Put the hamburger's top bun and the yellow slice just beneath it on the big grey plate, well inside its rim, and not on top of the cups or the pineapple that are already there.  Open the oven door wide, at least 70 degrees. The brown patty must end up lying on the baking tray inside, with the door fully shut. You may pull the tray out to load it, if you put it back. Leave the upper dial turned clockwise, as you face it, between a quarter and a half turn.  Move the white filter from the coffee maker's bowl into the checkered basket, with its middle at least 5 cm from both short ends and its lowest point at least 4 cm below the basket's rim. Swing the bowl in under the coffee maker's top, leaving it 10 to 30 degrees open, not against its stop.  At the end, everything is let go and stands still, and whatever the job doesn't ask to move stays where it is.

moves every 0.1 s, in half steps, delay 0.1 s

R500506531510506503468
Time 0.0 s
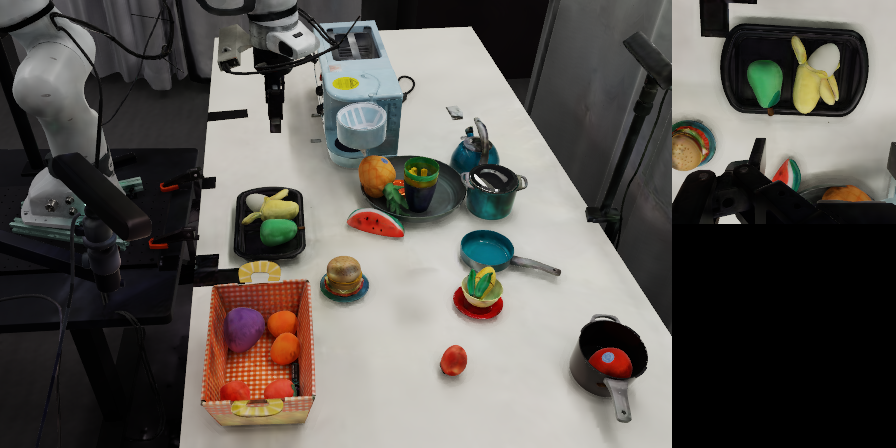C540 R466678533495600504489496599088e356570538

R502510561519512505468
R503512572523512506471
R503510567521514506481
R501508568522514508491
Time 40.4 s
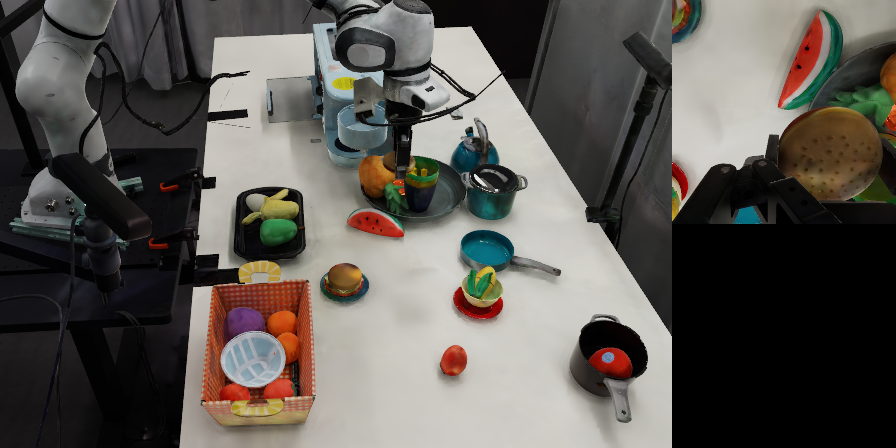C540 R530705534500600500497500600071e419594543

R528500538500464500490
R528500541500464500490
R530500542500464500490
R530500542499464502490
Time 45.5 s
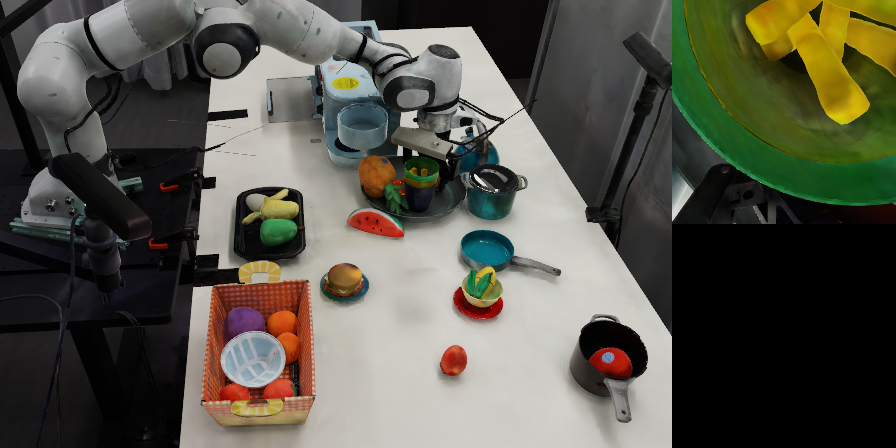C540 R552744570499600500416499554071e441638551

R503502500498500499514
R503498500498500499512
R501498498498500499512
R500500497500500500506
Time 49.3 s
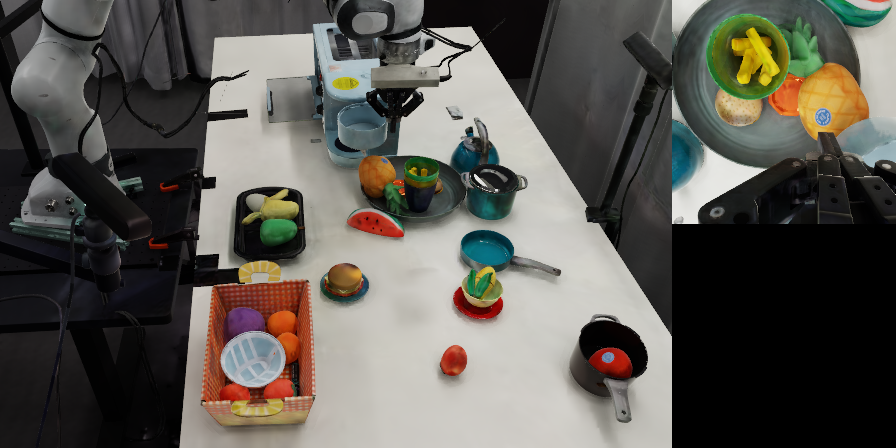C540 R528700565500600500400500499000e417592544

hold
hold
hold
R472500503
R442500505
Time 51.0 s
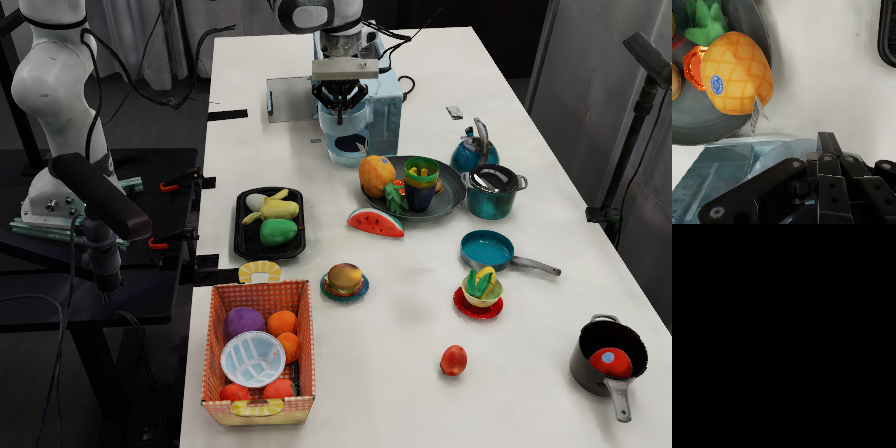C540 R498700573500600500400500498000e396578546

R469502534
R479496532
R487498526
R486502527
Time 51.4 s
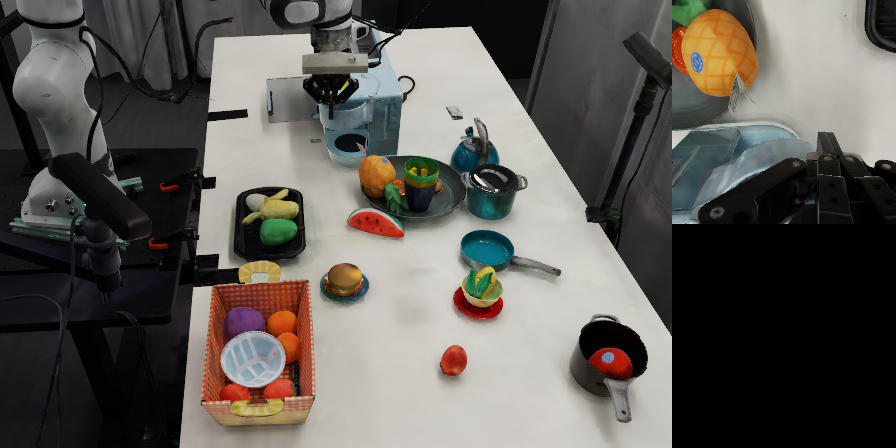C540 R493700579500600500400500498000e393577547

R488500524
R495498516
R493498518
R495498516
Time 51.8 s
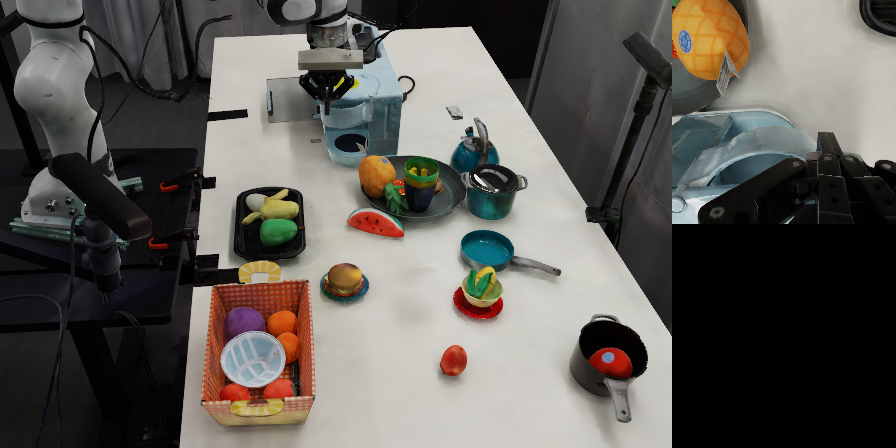C540 R491700584500600500400500498000e393577548

R494500513
R496500515
R496500515
R498500512
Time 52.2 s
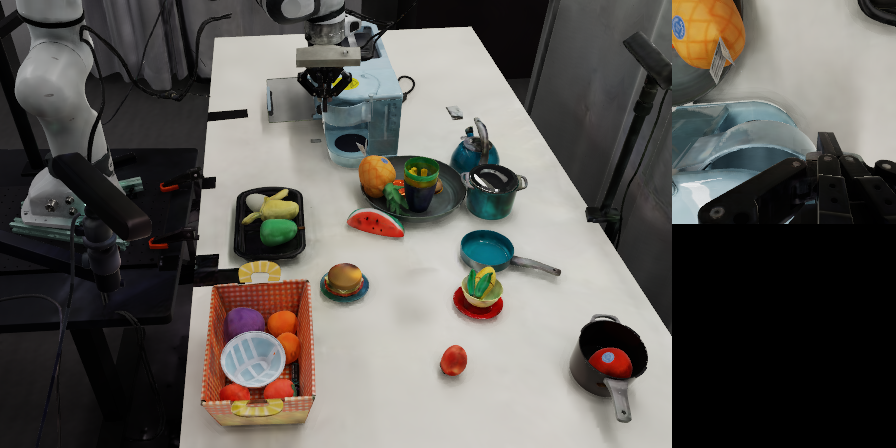C540 R490700587500600500400500498000e393576548

R501500506
hold
hold
hold
R486496476496498499540
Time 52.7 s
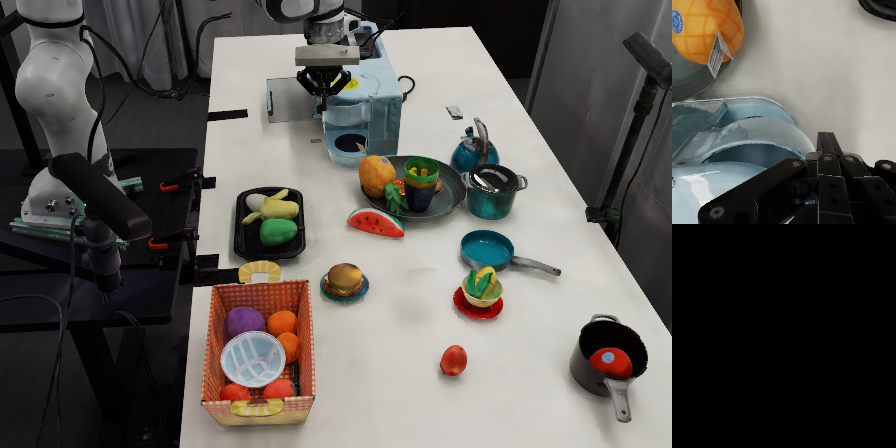C540 R489700588500600500400500499000e392576549

R468494451494498501540
R453492434493498499540
R470494460498498499540
R496500461490496497540
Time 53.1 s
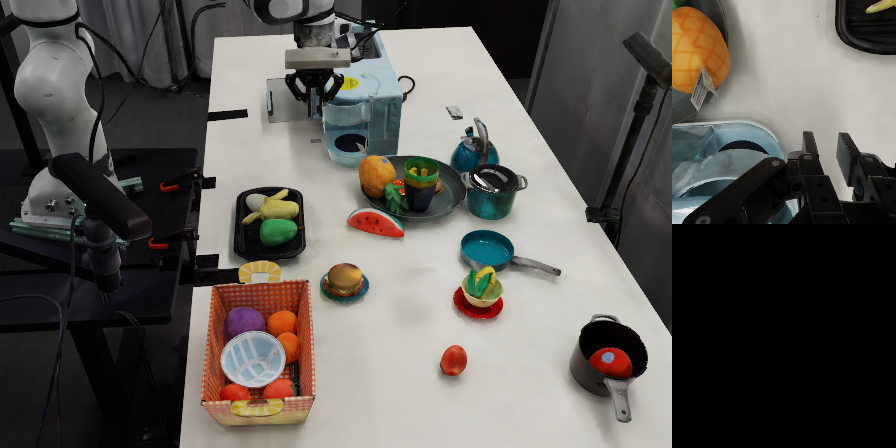C540 R484699579500600496400500497026e387574547

R514504442477494497540
R514504432474496497540
R515502440474496497538
R516502436473494496529
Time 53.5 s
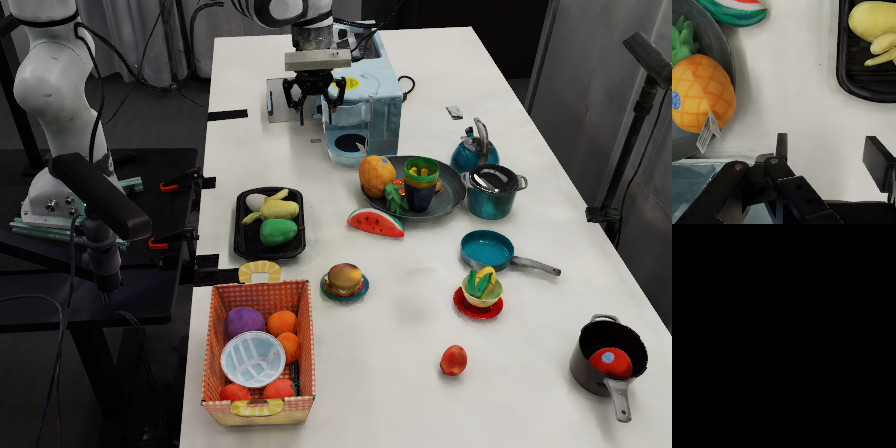C540 R485700568503598482400502493063e386574547

R518502443475496495520
R517506444477496497510
R518506437474494497500
R517506441477496497500
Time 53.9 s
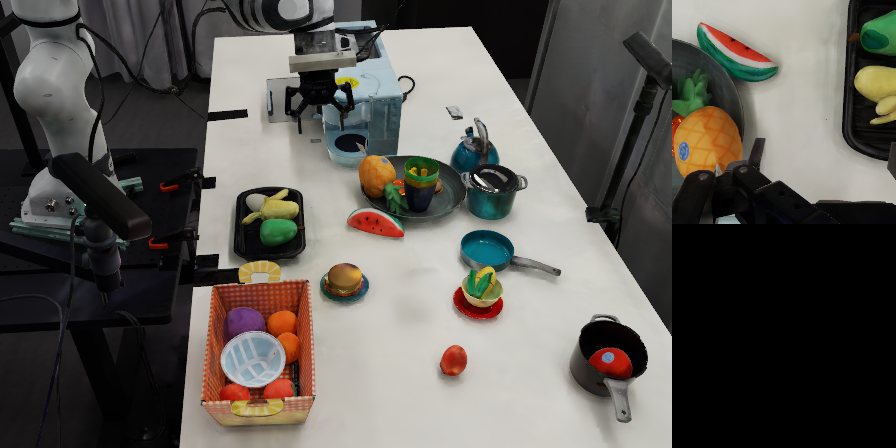C540 R489700555507593465401503489088e389575546

R514510442477496497500
R515512435474494497500
R515516435475496495500
R515520437478496495500
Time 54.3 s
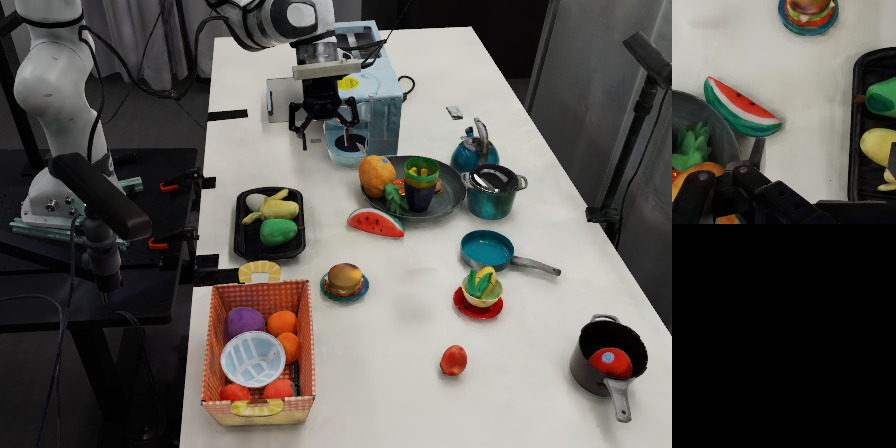C540 R492703542511585449401503484088e393576546

R513520436477494497500
R513524433477496497500
R508516458484498497500
R507516459485496496500
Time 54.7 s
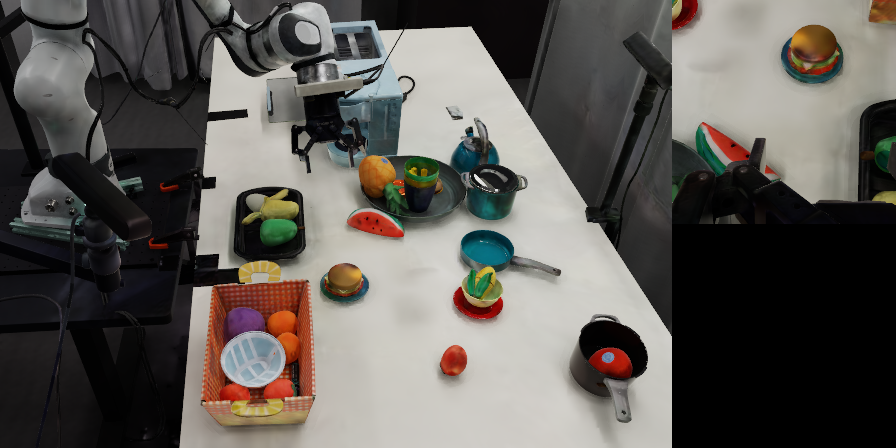C540 R494708529514576437402502480088e399579545

R505520450483496496500
R506536433480496496500
R507526457488498498500
R509520461488498498500
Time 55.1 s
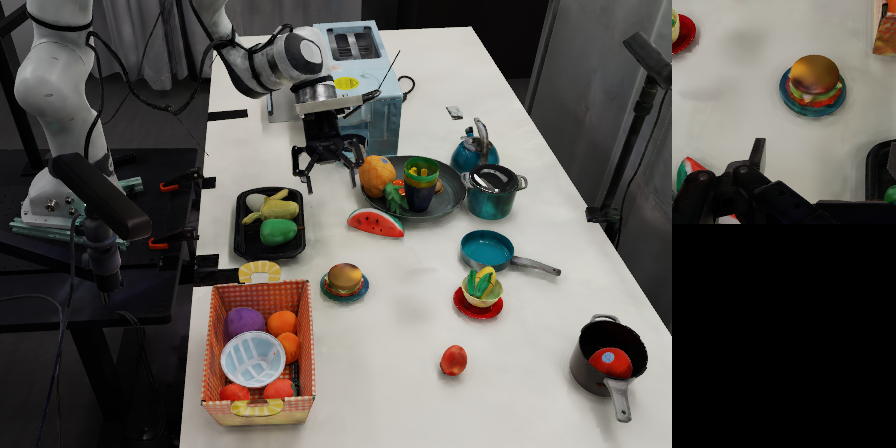C540 R495713518518568429403502477088e404582544

R508520449484496497500
R505536437481496498500
R504528460488498498500
R507514469490498497500
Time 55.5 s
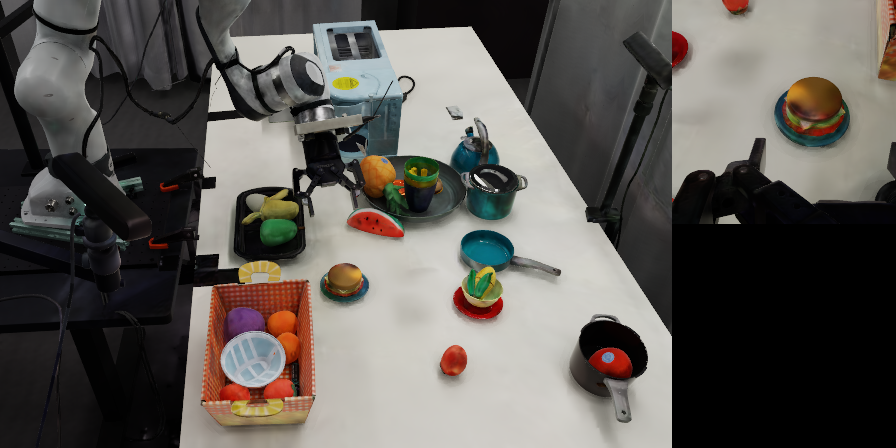C540 R496719508520560423403500475088e410587544

R504510470490498497500
R501520467491498498500
R503514474493498499500
R505506481494500498500
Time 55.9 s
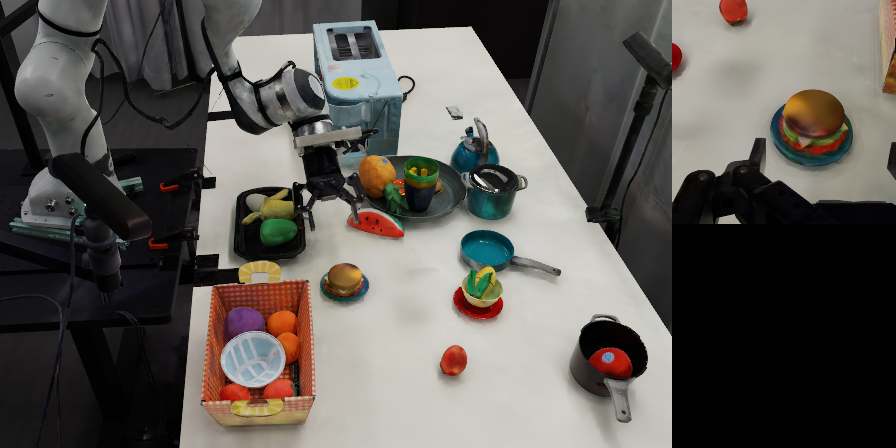C540 R497723502522555419404500473088e414590544

R501506483496500499500
R501508486496500499500
R501506486496500499500
R503506487494498501500
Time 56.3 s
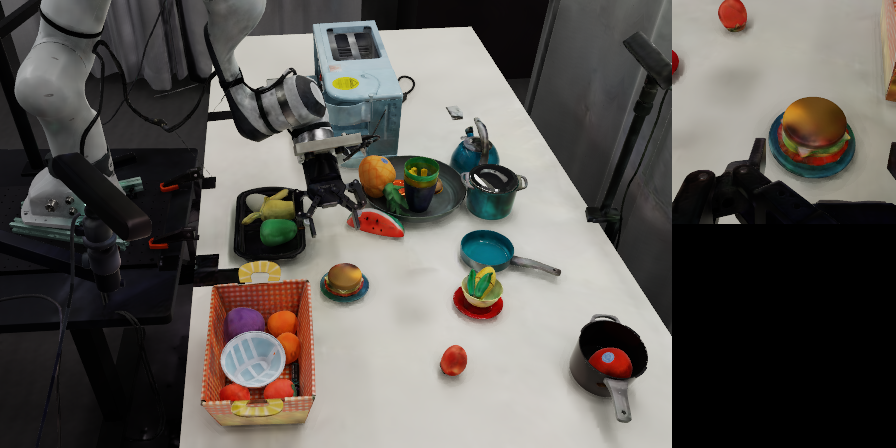C540 R497724499523552418404500473088e416591544

R503504487
R500502490
R501500496
hold
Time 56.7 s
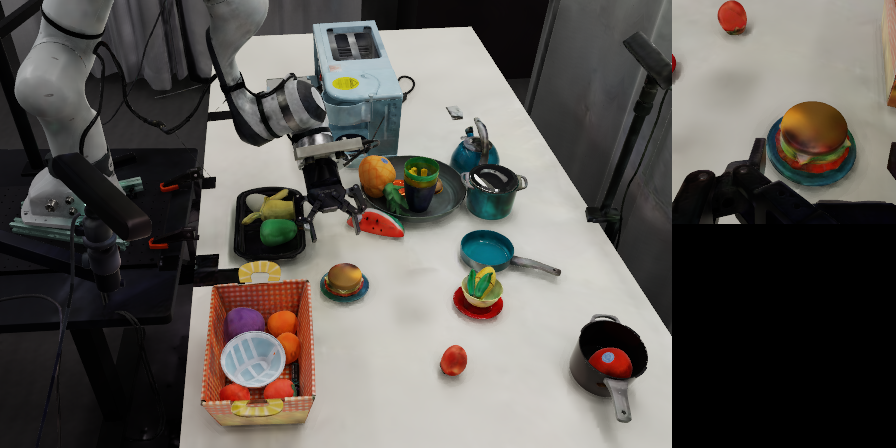C540 R498725497523551417404499472088e418593543

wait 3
R507512472
R512524450
R515528447
R512522463
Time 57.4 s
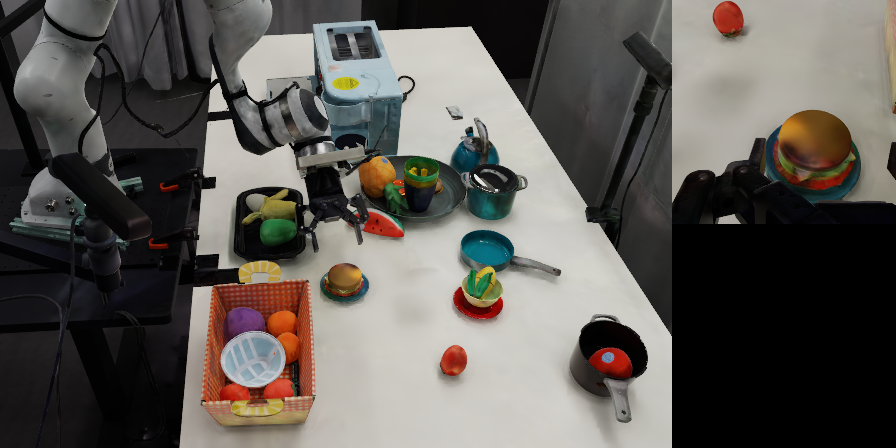C540 R499728490523550417404499473088e420595542

R511516478
R508518478
R506516477
R505510484
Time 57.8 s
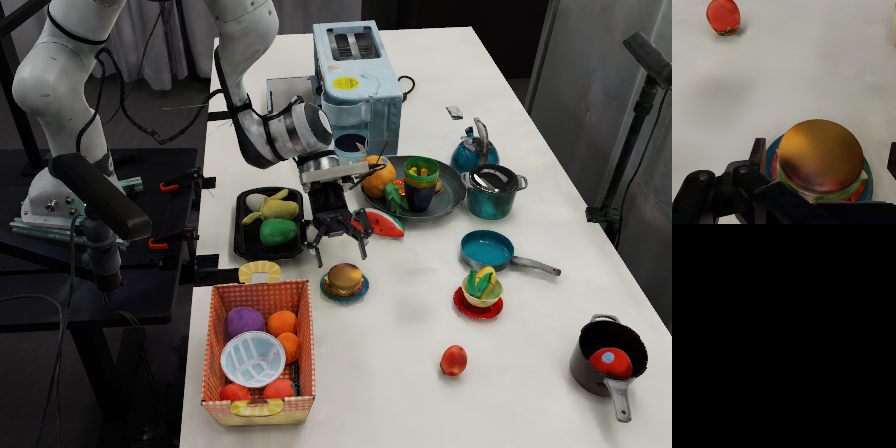C540 R501732485523550417404499472088e423599540

R502508491
R502512494
R504512493
R505514491
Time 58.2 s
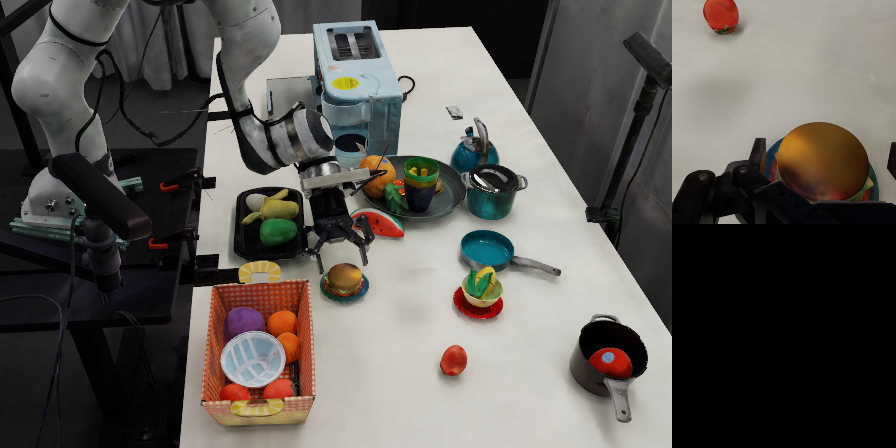C540 R501734483523550417404499472088e424600539

R503512490
R501506496498500499460
R501502498498500499460
R500498500500500500460
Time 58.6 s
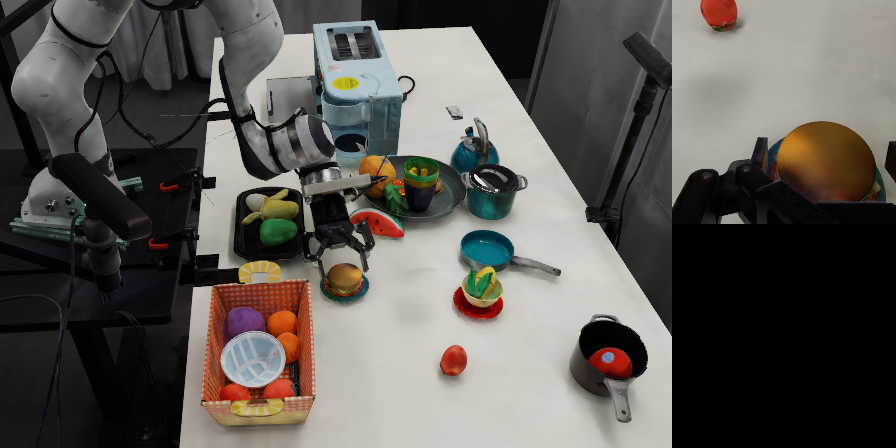C540 R502736482524550417404499472080e426602538

R500500500500500500460
R498500499500500500460
R500500500500500500460
R500500500500500500460
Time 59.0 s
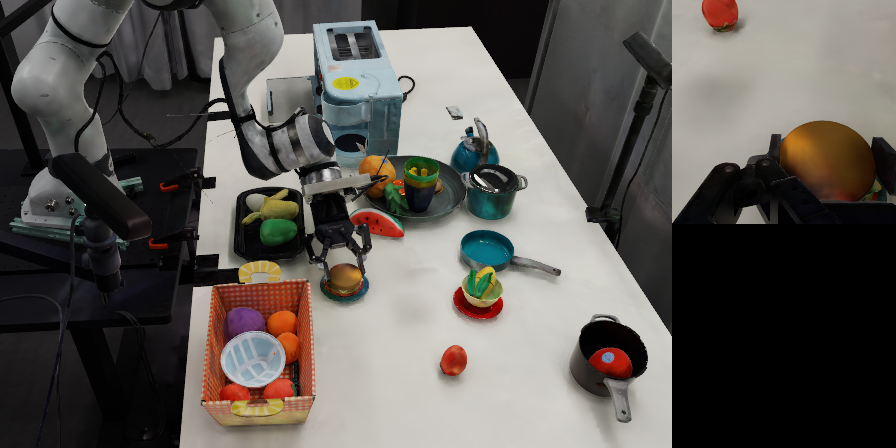C540 R502736482524550417404499472067e425602539

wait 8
R499466502
R497434503
R487412528500492500490
R477420554502486501490
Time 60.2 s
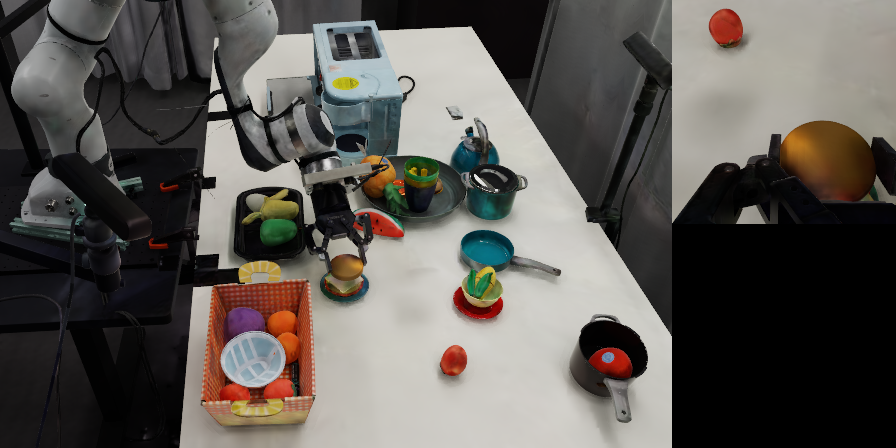C540 R502727482525550417404500471067e421596539

R467432579500480500490
R466434586499476502490
R468450577497478500490
R472466563498482499490
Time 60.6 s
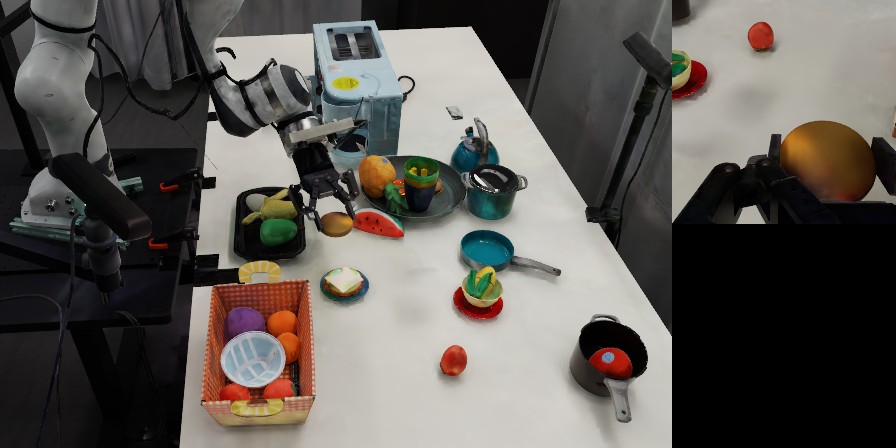C540 R497713499537550422410499456067e406584542

R480474556500482500490
R485482537500488500490
R482482542500488500490
R480488553498482499490
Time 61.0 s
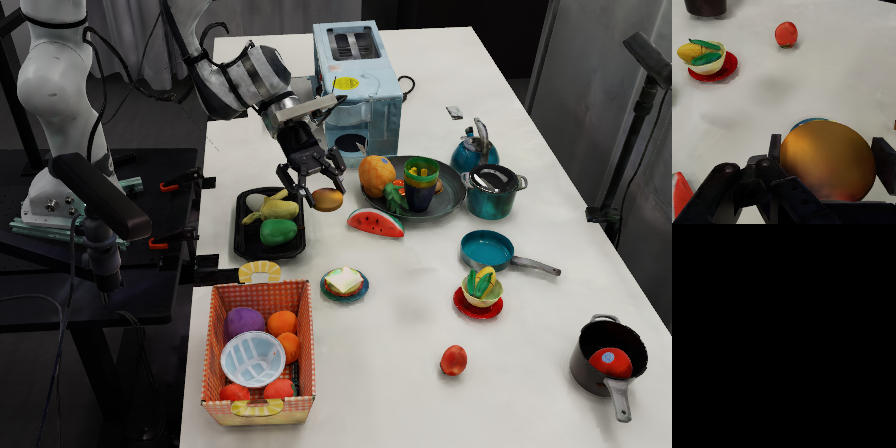C540 R493708509546550427416499446067e397578544

R474484569500478497490
R479486542498486499490
R484488539500486500490
R484490554498482499490
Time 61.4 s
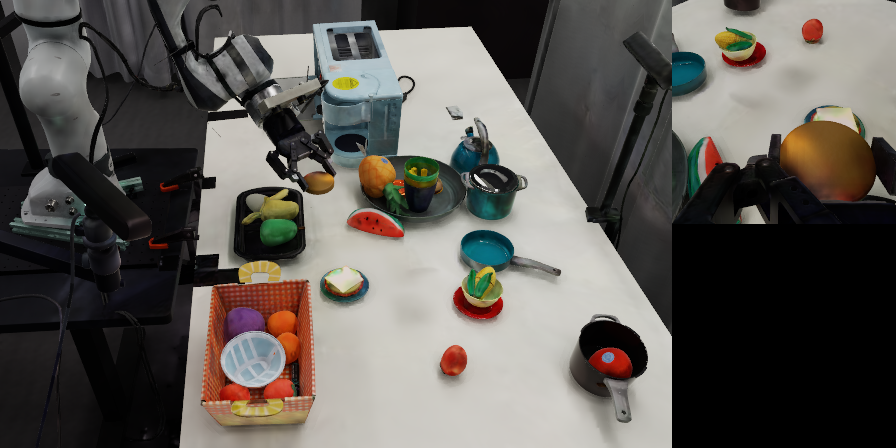C540 R489705521556549433423500436067e390575545

R475486572500478497490
R479488545498486499490
R486490540500486500490
R485492553498482499490
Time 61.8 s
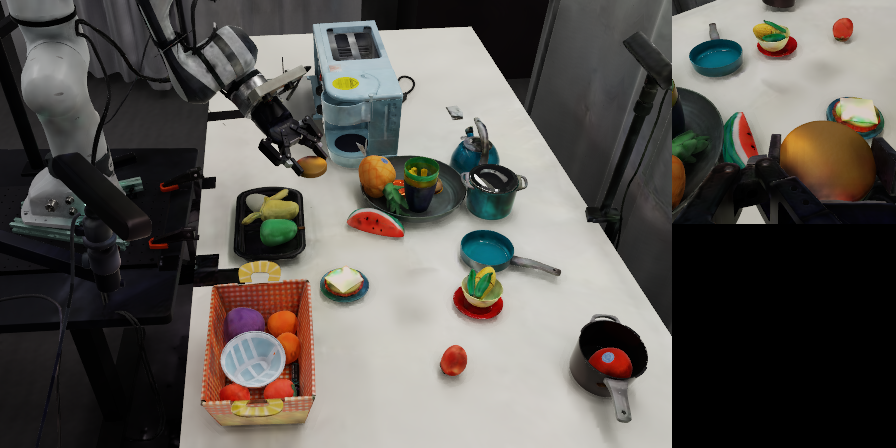C540 R486703532564548441432500426067e384573546

R478490572500478497490
R482492545500488497490
R487494541500488500490
R489496555498482499490
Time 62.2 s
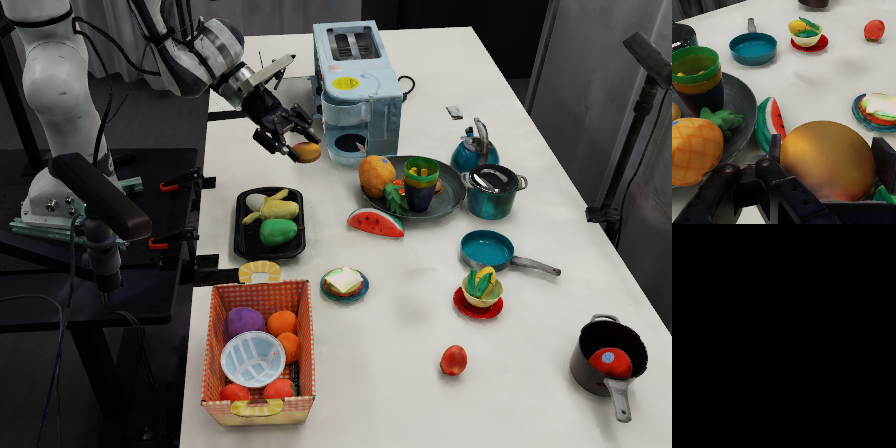C540 R483702544572547449442500418067e379572547

R481494574500478497490
R485494544500488497490
R489496542500488497490
R490498556500482497490
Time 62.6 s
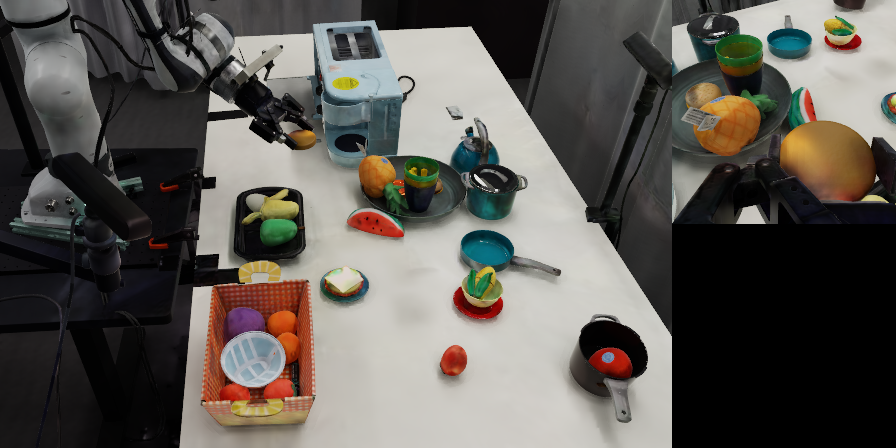C540 R480701556578546458453500412067e376571548

R483500574500478497490
R490500544500488500490
R493500543500488497490
R493502559500484497490
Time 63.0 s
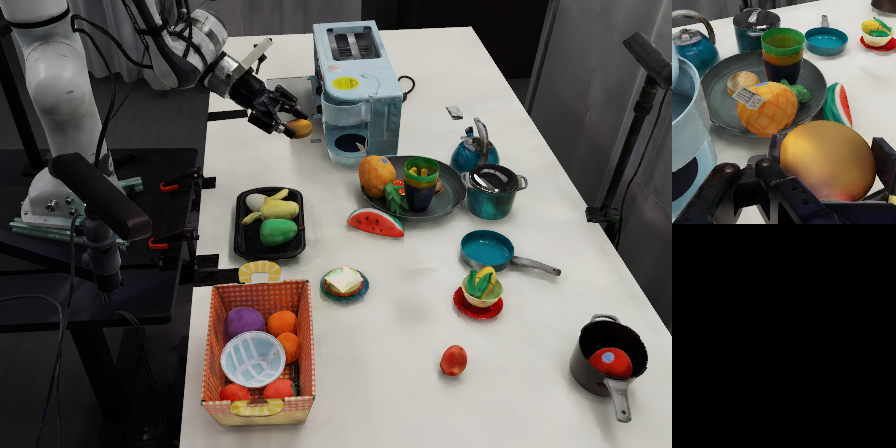C540 R478701568583545468464500407067e375571550

R489504576500480497490
R495504545500488497490
R496504543501488498490
R495506557500482497490
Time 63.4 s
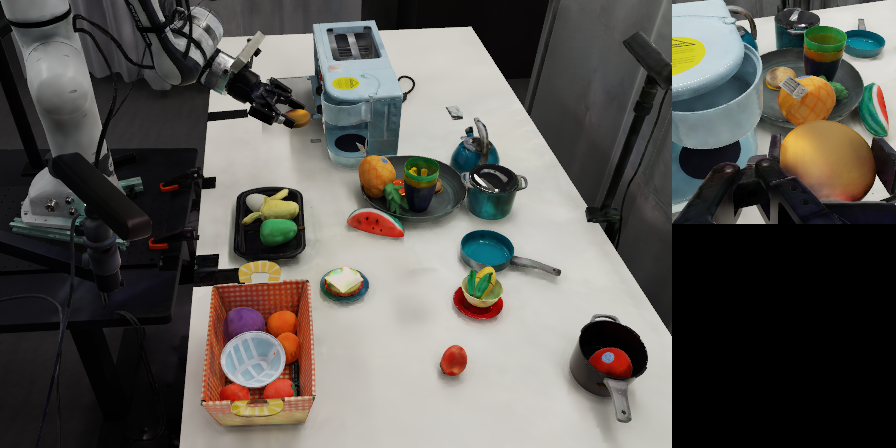C540 R476701580587544478476501403067e376572552

R492508576501480496490
R496508546501488498490
R496506546501488498490
R498502560500484497490
